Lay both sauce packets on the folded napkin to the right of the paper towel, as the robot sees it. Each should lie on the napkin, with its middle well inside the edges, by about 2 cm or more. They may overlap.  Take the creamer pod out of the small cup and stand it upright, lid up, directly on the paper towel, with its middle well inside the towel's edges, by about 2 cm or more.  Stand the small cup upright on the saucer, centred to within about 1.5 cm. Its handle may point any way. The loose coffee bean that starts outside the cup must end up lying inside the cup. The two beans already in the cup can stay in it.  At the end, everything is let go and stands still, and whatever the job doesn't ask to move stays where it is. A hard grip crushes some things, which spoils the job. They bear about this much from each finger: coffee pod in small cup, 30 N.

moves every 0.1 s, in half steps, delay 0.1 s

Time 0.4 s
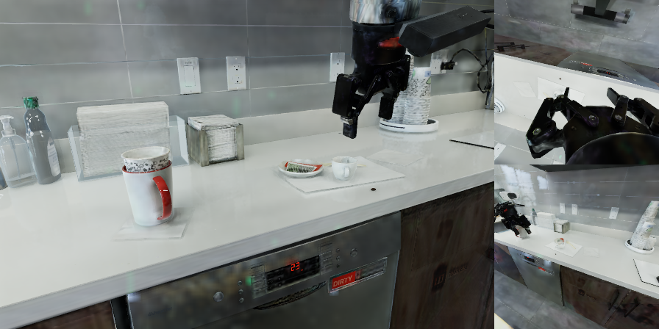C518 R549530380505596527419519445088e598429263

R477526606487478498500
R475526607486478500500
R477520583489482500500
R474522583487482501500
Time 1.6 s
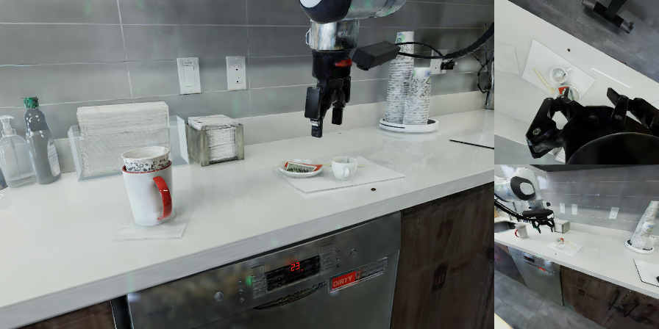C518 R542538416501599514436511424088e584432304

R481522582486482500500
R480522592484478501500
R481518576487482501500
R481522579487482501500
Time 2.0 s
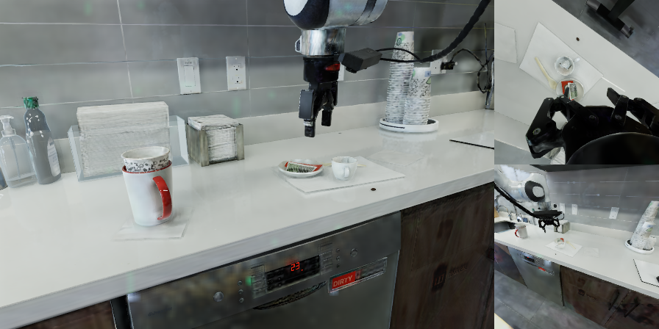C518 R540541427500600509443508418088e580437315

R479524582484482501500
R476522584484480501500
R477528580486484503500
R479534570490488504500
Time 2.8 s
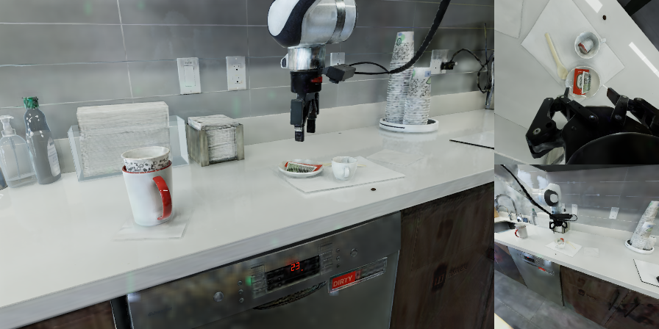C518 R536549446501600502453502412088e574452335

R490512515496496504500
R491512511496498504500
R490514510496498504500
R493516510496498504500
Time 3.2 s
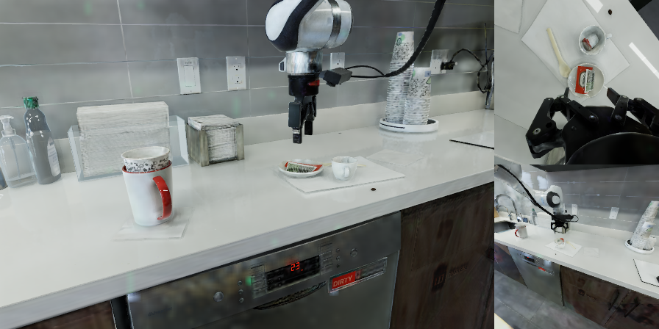C518 R535551449501600502454502411088e574455338

R493516510496498504500
R493512507496498504500
R494508503496498504500
R494504500496498504500
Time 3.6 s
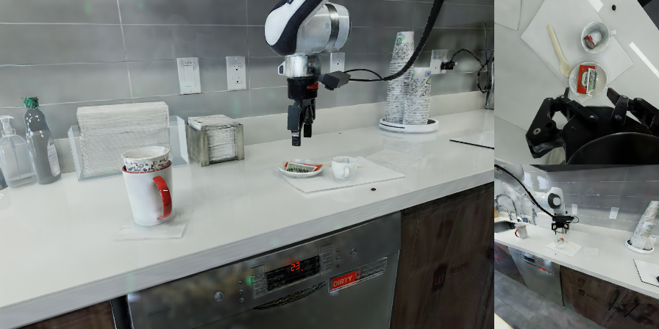C518 R535553451501600502454502411088e573457339

R494500497496498504500
R494500497496498504500
R496500496496498504500
R496502496
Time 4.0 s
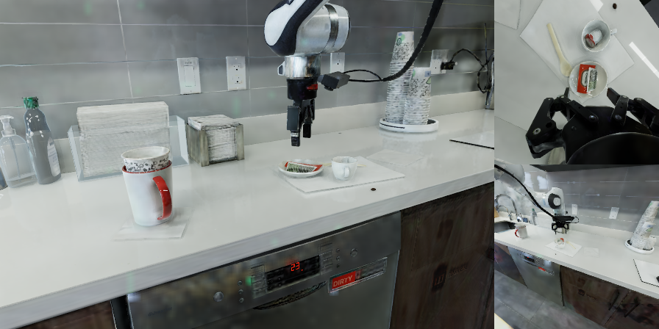C518 R535553451500600501454501411088e573458340

hold
hold
hold
hold
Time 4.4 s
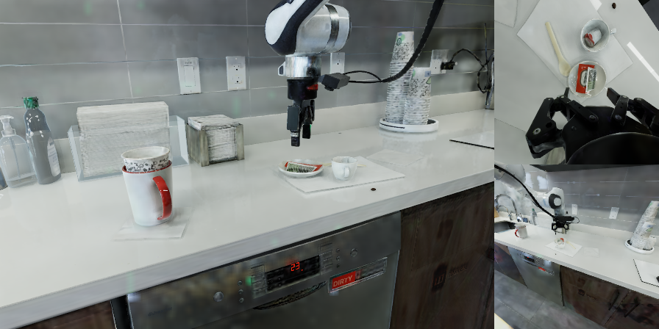C518 R534553451499600500454499411088e574458340

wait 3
R514502486507504496490
R526506472514508492490
R535516464519510488492
R542522454522512485500
R535532458516510488500
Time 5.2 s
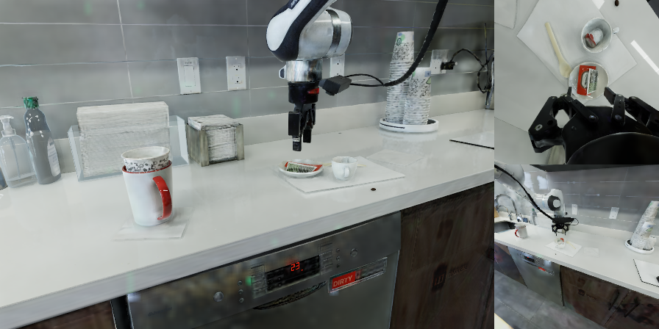C518 R536556450500600504453504412078e574457339

R529536467511508492500
R525536476507506493500
R523532486507504493500
R519526490509504495500
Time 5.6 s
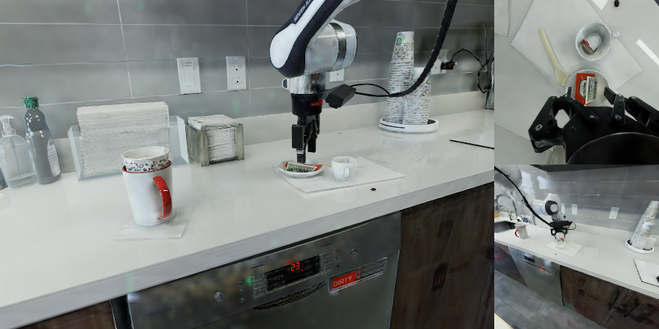C518 R538562447503600507451507413078e574454336

R514524495507504496500
R511522497507504496500
R511520500506504494500
R510520502507504496500
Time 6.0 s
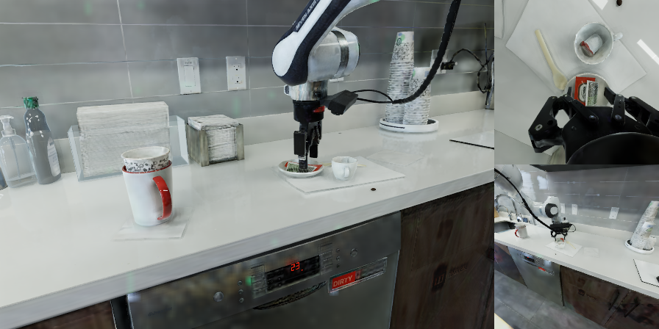C518 R539565446503600507451508413078e574454337

R511518503507504496500
R511516503507504496500
R510516502506504494500
R510512502506504494500
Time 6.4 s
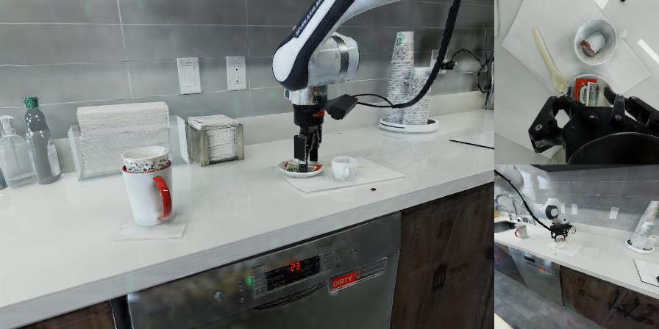C518 R539568446503600507451508413078e573455337

R510508502506502494500
R510508502506502494500
R510508502506502494500
R508508500506502494500
R508506500507502496500
R509506497504504496500
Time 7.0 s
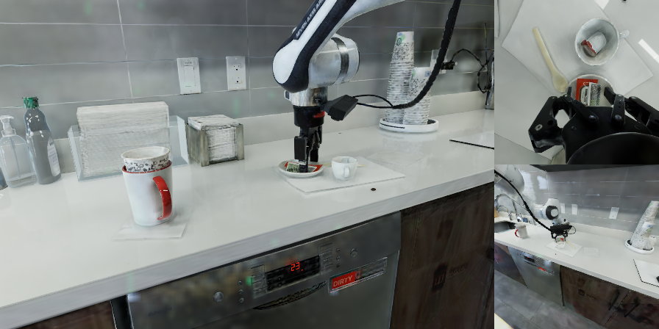C518 R539568447504600508451509413078e573456338

R506504494
R504502493
R502500493
R502500493
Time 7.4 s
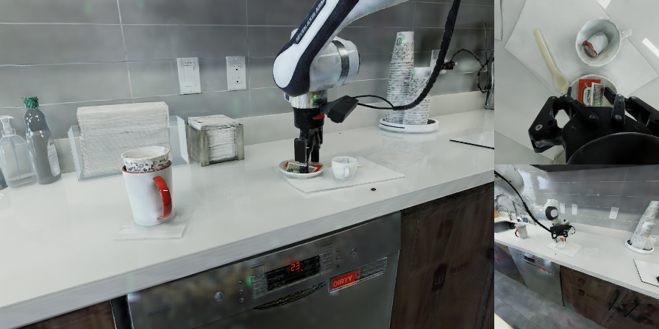C518 R540569447506599510450511414078e573456337

R502500493
R502500493
R502500493
R503500494
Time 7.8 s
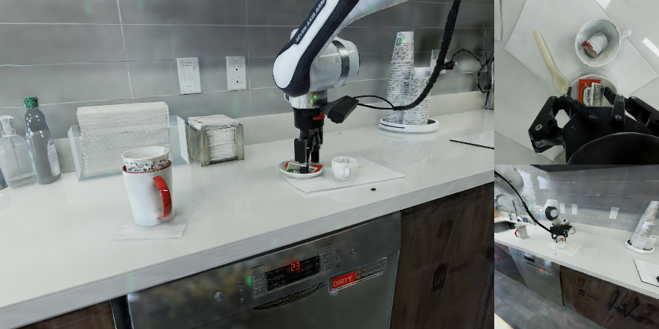C518 R540569447506599510450511414078e573455337

R502500496
hold
hold
hold
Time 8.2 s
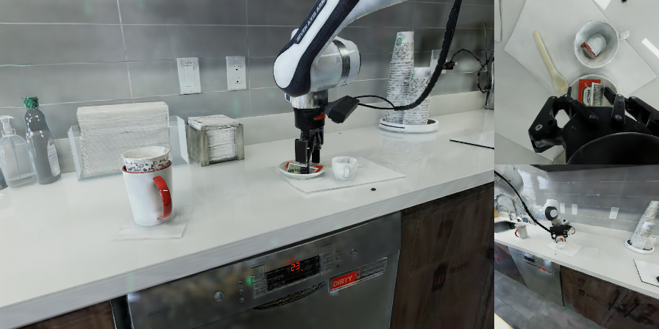C518 R540569446506599510450511414078e573455337

hold
R500500500500498500467
R500500500500498500467
R500500500500498500469
R500502500500498500479
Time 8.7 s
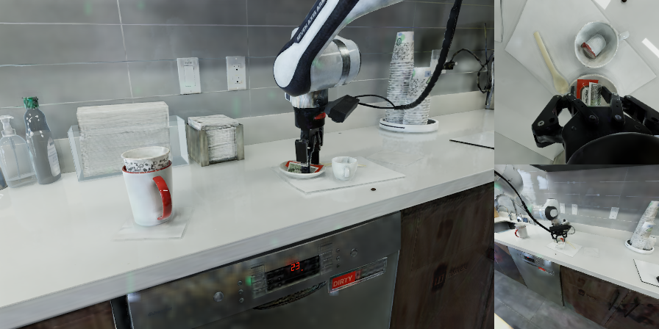C518 R540569446506599510450511414061e573455337

R501504501500500500488
R501504501
R501504501
R500504503
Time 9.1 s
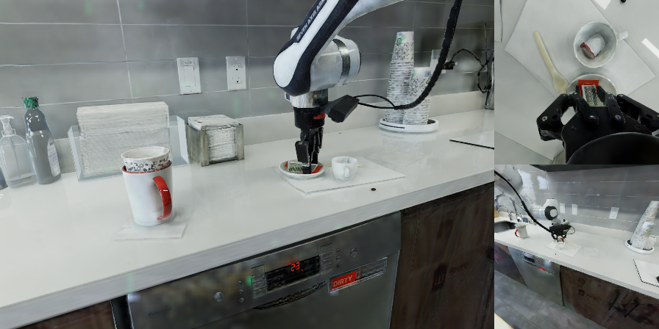C518 R540569446506599510450511414046e573455337

R500504503
R500504503
R500504503
R500502503
R500502503
R500494503
R500484503
R500468503499500501500
R500450503497500503500
R500422503487500510500
R497396500476498515500
R490402504480498517500
R486422508488498514500
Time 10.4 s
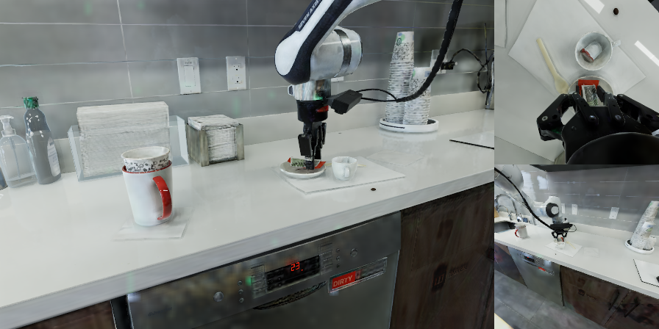C518 R542563445504600503449505414046e574454337

R480450505496496510500
R477468500496496507500
R477472500497496506500
R480472502497496506500
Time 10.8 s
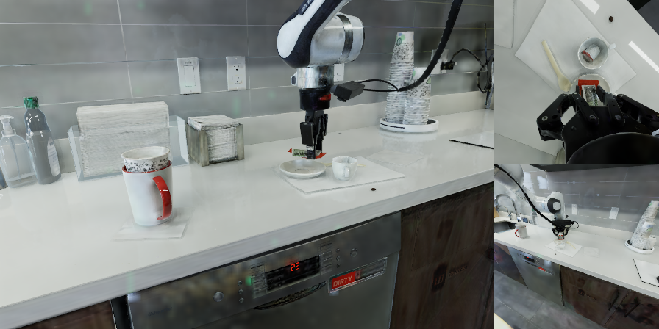C518 R542559446502600500449501414046e576454337

R486474505500498506500
R493480504
R499490501
R501496499
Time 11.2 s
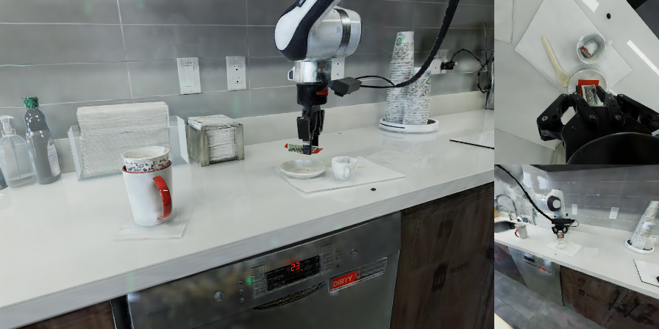C518 R540556446499600500450500414046e576454337

R502498496
R500498497
R500498497
R502498496
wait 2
R502500496
R502502496
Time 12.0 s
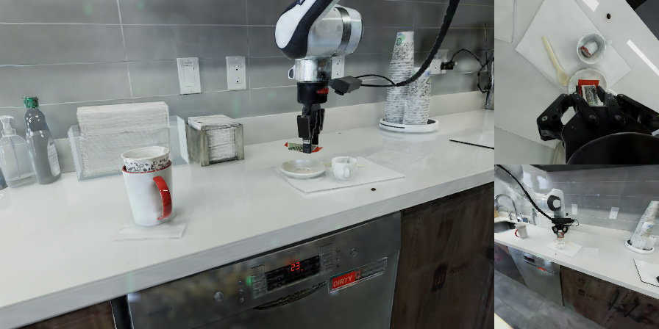C518 R540555446499600500450499414046e576454337

R502502496
R502502496
hold
hold
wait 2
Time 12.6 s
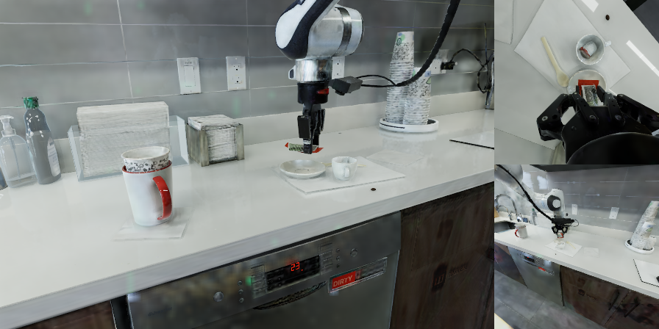C518 R540555446499600499450499414046e576454337

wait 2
R520498512501490501500
R539494521503480500500
R563490534504466502500
R578486541506458500500
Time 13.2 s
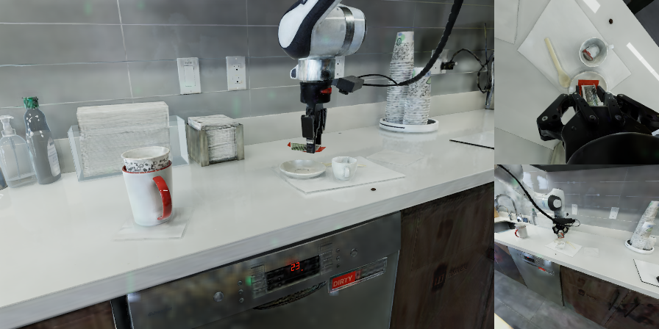C518 R543555447499600500454499411046e577453337

R562488535506466500500
R561490538506464500500
R563490542507458502500
R547492538506466500500
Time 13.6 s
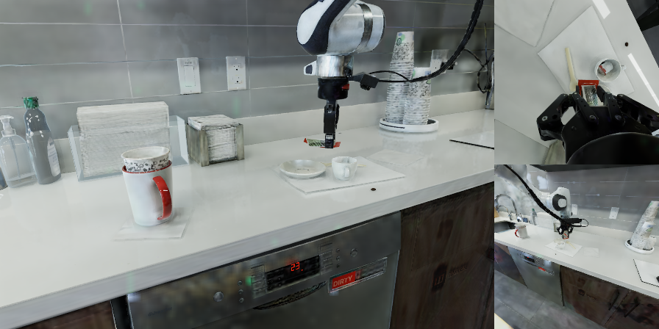C518 R554553451499600501471501404046e582453337

R559494544506462500500
R564496547507458499500
R550500543507466499500
R560504548507466499500
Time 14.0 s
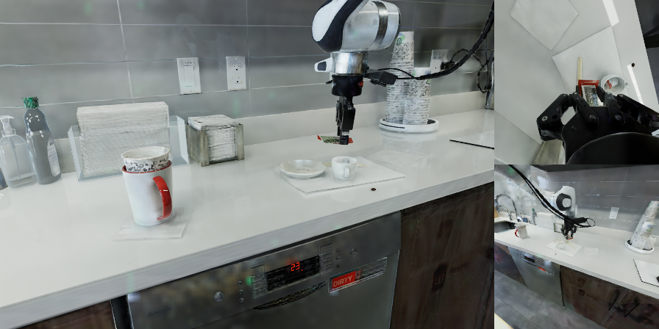C518 R564552454498600503489502401046e585453338

R565510554507464499500
R563512554506466500500
R571518559506464500500
R575522564508460500500
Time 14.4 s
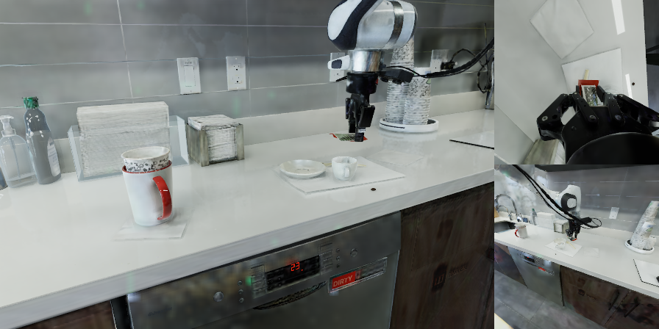C518 R574551458497600504505505400046e590453339

R567522561506464500500
R569526564506464500500
R572528567506462500500
R567528561506464500500
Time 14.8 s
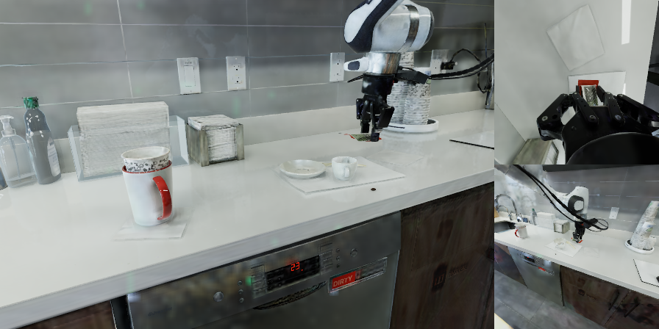C518 R585553463495600506522507403046e594457342

R572530561506464500500
R578530561506462500500
R570528558506464500500
R575530558504462499500
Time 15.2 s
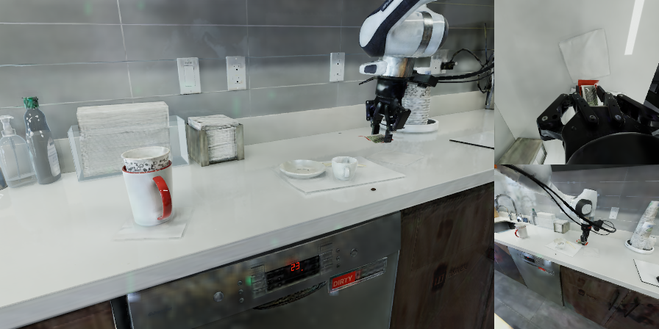C518 R596555469494599509539510409046e599462346

R574530557503464500500
R567530552503466500500
R560534548504470502500
R550536543504474502500
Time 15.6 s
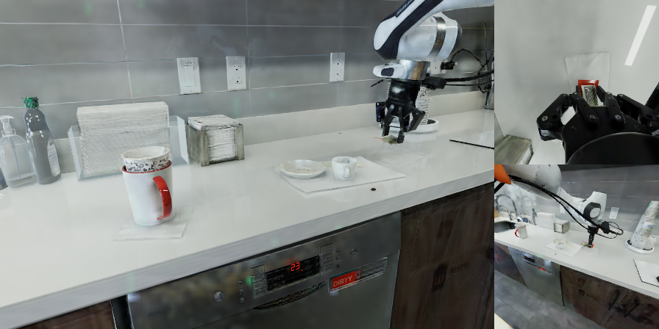C518 R606558474492599510554513417046e604468349

R542536538504476502500
R528528529503482500500
R519530523507490504500
R512530519510494507500
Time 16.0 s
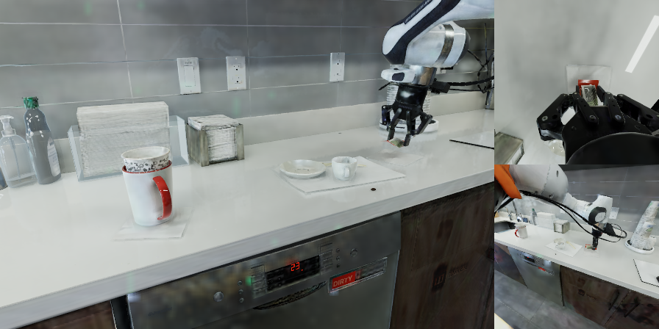C518 R611561477490599512562515423046e608473351

R512532519513496510500
R510534513515498513500
R505530509511498512500
R504530504510498510500
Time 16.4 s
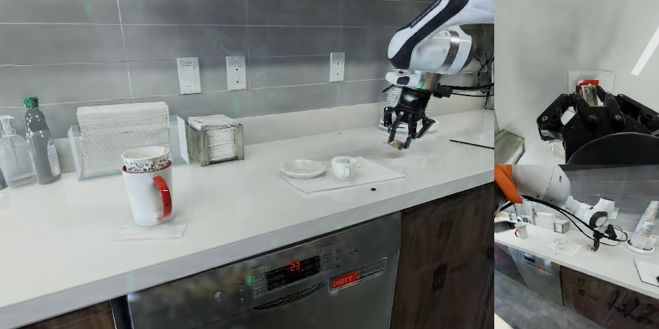C518 R613563480486597517562522425046e610473351

R501528501510498510500
R499524501510498510500
R501520499507498507500
R503512497
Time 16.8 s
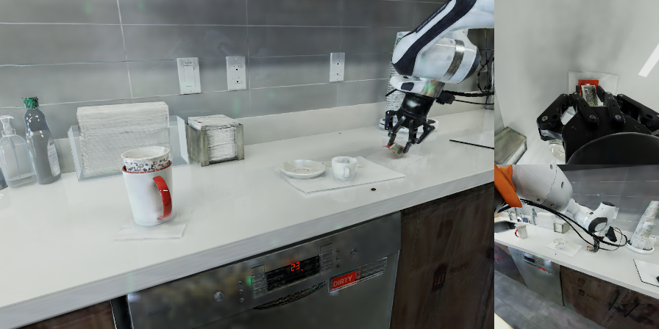C518 R613566480482596522561528426046e612473351

R502508496
R500504497
R500504497
R503504497
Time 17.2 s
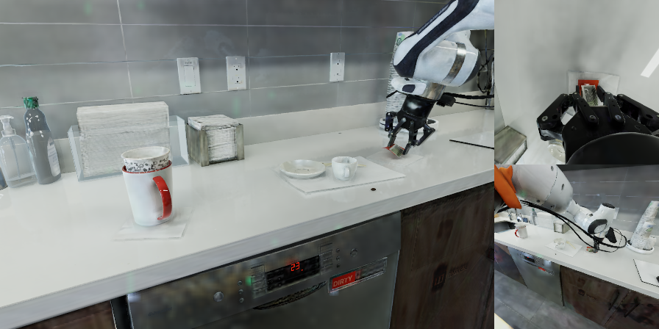C518 R613567480481595523561530427046e613473350

R503504497
hold
hold
hold
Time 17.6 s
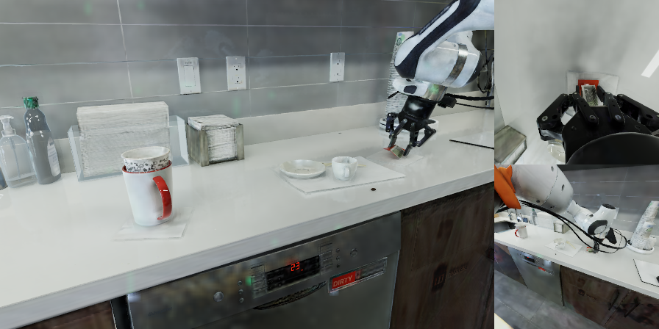C518 R613568480480595523561530427046e613473350

hold
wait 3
R500500500500502500516
R500500500500502500516
R500500500500502500514
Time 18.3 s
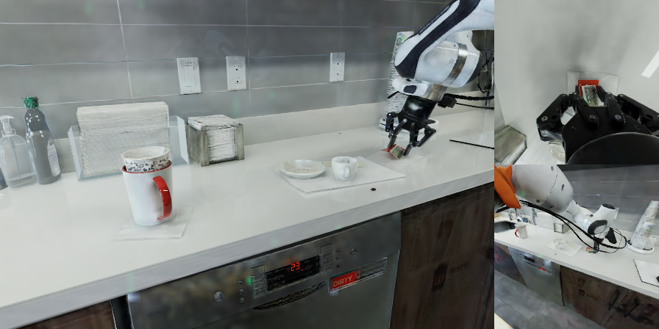C518 R613568480480595523561530427052e613473350

R500500500500500500505
hold
hold
hold
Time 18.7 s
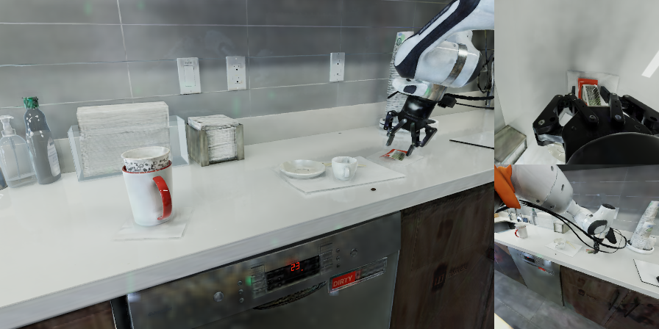C518 R613568480480595523561531427062e613473350

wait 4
R500478500
R500454500
R492430491
R482416481497502500500
R460424461490508498500
